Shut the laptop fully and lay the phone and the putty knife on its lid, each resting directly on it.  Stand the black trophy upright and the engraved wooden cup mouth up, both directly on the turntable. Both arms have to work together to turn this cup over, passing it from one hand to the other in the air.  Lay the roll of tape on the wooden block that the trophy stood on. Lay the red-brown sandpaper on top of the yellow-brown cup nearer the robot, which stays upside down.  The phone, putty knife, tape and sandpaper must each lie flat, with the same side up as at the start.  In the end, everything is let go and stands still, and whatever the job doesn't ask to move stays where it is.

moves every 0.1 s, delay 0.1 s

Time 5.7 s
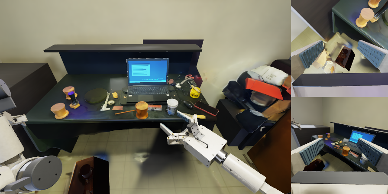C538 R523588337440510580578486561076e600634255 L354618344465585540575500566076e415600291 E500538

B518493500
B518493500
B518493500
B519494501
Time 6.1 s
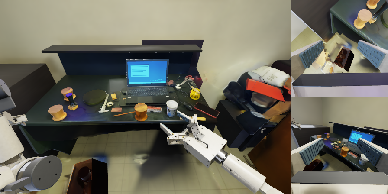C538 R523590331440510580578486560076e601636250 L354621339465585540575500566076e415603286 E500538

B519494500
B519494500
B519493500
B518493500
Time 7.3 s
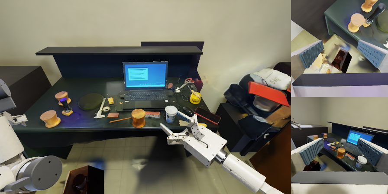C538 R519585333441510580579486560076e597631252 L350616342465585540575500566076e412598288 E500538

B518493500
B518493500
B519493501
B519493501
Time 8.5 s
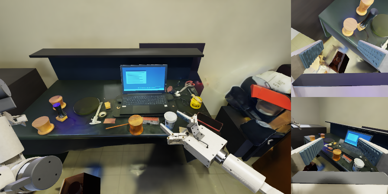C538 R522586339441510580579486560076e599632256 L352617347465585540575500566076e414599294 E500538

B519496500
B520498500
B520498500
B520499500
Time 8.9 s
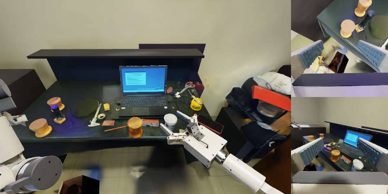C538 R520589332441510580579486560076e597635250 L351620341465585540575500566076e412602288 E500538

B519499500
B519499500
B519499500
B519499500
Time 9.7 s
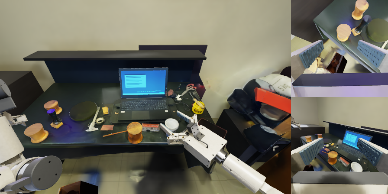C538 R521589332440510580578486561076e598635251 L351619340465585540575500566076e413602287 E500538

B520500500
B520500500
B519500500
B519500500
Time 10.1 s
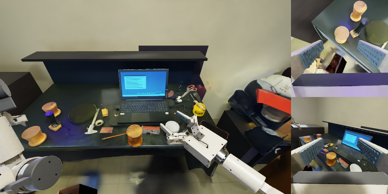C538 R518591331441510580579486560076e595637249 L349621339465585540575500566076e410603286 E500538

B519500500
B519500500
B519500500
B519501500
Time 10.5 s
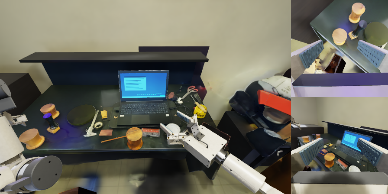C538 R520587332440510579578486561076e598633251 L351617338465585540574500567076e413599286 E500538

B519501500
B520501500
B520501500
B520501500
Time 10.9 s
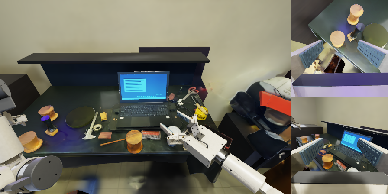C538 R519591333440510579578486561076e597637252 L350621341465585540575500566076e412604288 E500538

B520501500
B519501500
B519501500
B519502500
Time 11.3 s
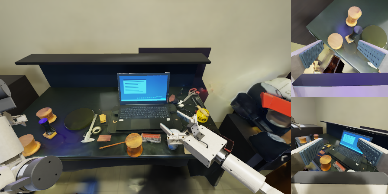C538 R519586332440510580578486561076e597632250 L350617339465585540575500566076e412599287 E500538

B519502500
B519502500
B519502500
B520502500
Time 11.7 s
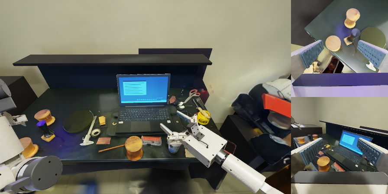C537 R520587334441510580579486560076e597633252 L350618342465585540575500566076e412600289 E500538

B520502500
B520502500
B519501500
B519501500
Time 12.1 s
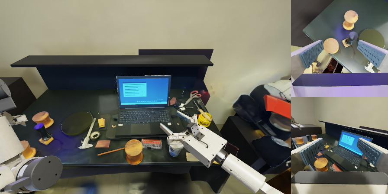C538 R522589333441510580579486560076e599635251 L353619341465585540575500566076e414601288 E500538

B519501500
B519502500
B519502500
B519502500
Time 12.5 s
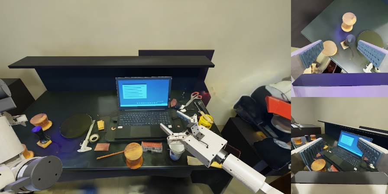C538 R523590335441510580579486560076e600636253 L353620343465585540575500566076e415603290 E500538

B519502500
B520502500
B520502500
B520502500
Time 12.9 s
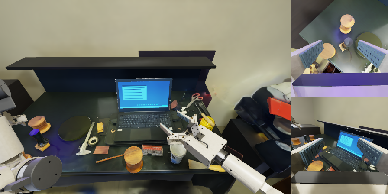C538 R518585332440510579578486561076e596631251 L349616339465585540575500567076e411598286 E500538

B520501500
B519501500
B519501500
B519502500
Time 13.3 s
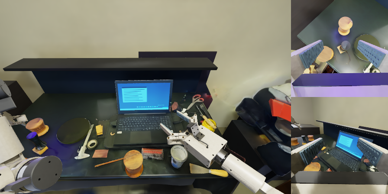C538 R519583336441510580579486560076e596629254 L350613345465585540575500566076e411595292 E500538

B519502500
B519502500
B519502500
B519502500
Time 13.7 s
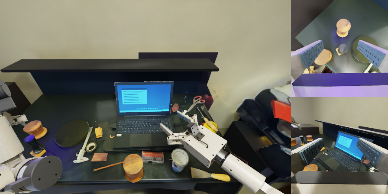C538 R520588333440510580578486561076e598634252 L351618341465585540575500566076e413601288 E500538

B520502500
B515501500
B510501500
B505501500
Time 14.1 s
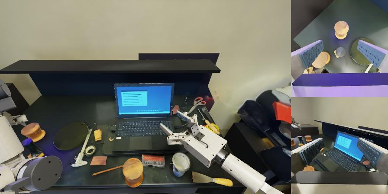C538 R522591334440510579578486561076e600637252 L353622341465585540575500567076e415604288 E500538

hold
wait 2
L501516499495500497500e496501500
L504547494487500490500e490504500
L506551491486500488500e489504499
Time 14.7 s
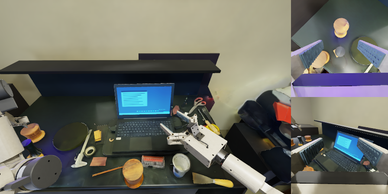C538 R522591334440510579578486561076e600637252 L354631340472590532575500566076e414604288 E500538

L503523495494499494500e495502500
L500504499
hold
hold
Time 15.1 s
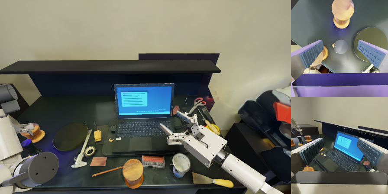C538 R522591334440510579578486561076e600637252 L355637338476593527574500567076e412605288 E500538

hold
L500506500
L500512500
L501514500
L501514500e493515492
L501514500e491516491
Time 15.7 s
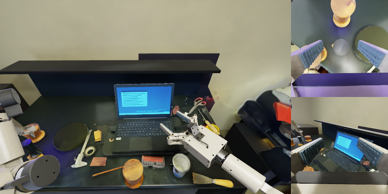C538 R522591334440510579578486561076e600637252 L355642339476593527574499567076e412608286 E500538

L499514499
L500514499500501501500
L500513500
L500507500500500500460
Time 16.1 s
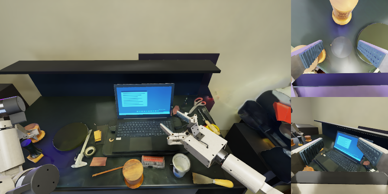C538 R522591334440510579578486561076e600637252 L355649339476593527575500566076e410613282 E500538

L500502499500500500460e495504498
L500501500500500500460e495503499
L500500500499500500460
L500500500500500500460
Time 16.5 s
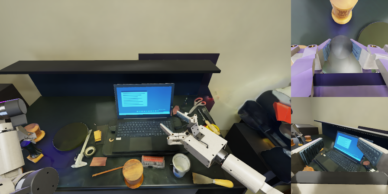C538 R522591334440510579578486561076e600637252 L355649339476593527575500566042e410614281 E500538

L500500500500500500460
L500500500499500500460
L500495500
L500490500
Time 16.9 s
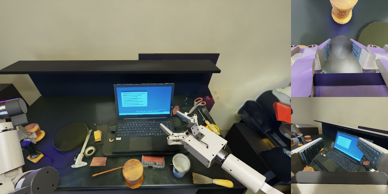C538 R522591334440510579578486561076e600637252 L355648338476593526575500566042e409613283 E500538

L500473501
L500458501
L500473501e491489510
L499494501e493501501
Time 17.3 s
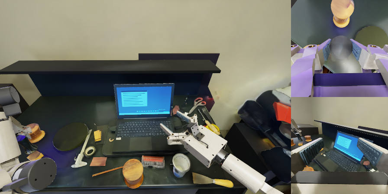C538 R522591334440510579578486561076e600637252 L356637338476593526575500566042e408608286 E500538

hold
hold
hold
L510502511500506500490e502501499
L539508534500521501490e507503497
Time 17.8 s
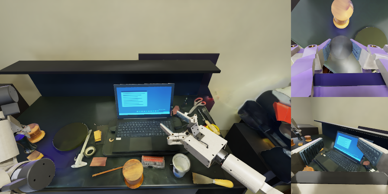C538 R522591334440510579578486561076e600637252 L356637339476593527576500565042e407608287 E500538

L573517551500536502490e513506495
L596524550500542500490e516507494
L594524533499538499490e514505495
L564517515499524499490e509503497
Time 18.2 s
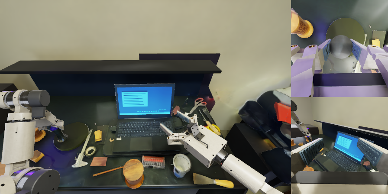C538 R522591334440510579578486561076e600637252 L389644360493593536598501518042e411610285 E500538

L525507505499509499490e504501499
L504501501
hold
hold
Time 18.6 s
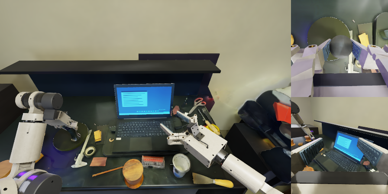C538 R522591334440510579578486561076e600637252 L400647363499593536600500503042e413611285 E500538

hold
L499501500
L498501501
L498502501
L499502501e489505500
L499501501e487505500
L498501500
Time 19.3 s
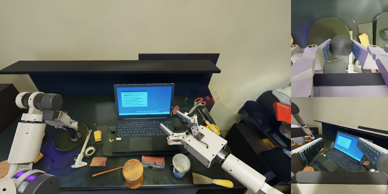C538 R522591334440510579578486561076e600637252 L399648363499593536600500503042e411611285 E500538

L500502500
L500503500
L499502500e491504499
L500502500e490505499
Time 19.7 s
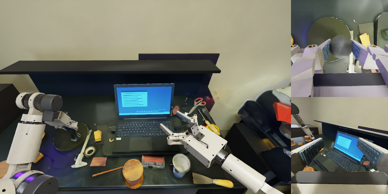C538 R522591334440510579578486561076e600637252 L399649364500593536600499503042e409612284 E500538

L499503500
L499502500
L500502500
L500502500
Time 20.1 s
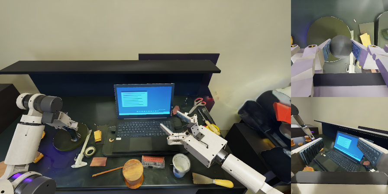C538 R522591334440510579578486561076e600637252 L399649364499593536600500503042e407613284 E500538

L500502499e492504499
L500503499e491504499
L498503500
L499502500
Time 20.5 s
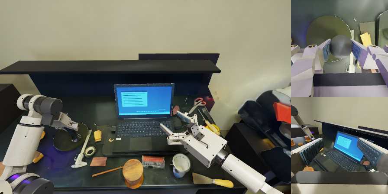C538 R522591334440510579578486561076e600637252 L399650364499593536600500503042e405614284 E500538

L500500500
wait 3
L500500500500500500535
L500500500500500500535
L500500500500500500531
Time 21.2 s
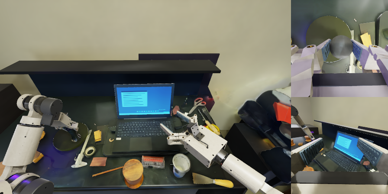C538 R522591334440510579578486561076e600637252 L399650364499593536600500503053e405614284 E500538

L500500500500500500513
hold
hold
hold
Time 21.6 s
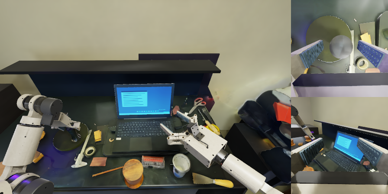C538 R522591334440510579578486561076e600637252 L399650364499593536600500503076e405613285 E500538

hold
L500486500
L500472500
L500468501
L500469501
L501483502
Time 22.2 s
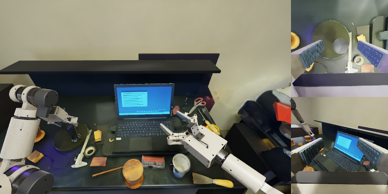C538 R522591334440510579578486561076e600637252 L399639363499594535600500503076e405609288 E500538

L501495501
hold
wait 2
L500501502501500499500e500502499
L500504508505500497500e502507495
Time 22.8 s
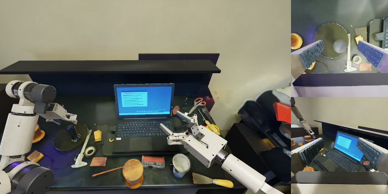C538 R522591334440510579578486561076e600637252 L399637364499593536600499503076e405607289 E500538

L499508514509499495500e504514490
L495510518512497493500e505519485
L486510520515495493500e506523480
L475510517517493495500e508526476
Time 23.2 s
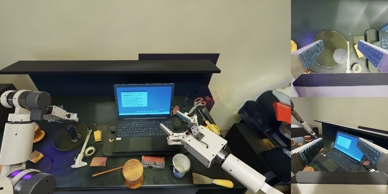C538 R522591334440510579578486561076e600637252 L396640372506584554599489506076e408614282 E500538

L462510511518490497500e510527472
L448509503518487500500e510526469
L438507492516486504500e510523468
L431506481514485507500e510521468
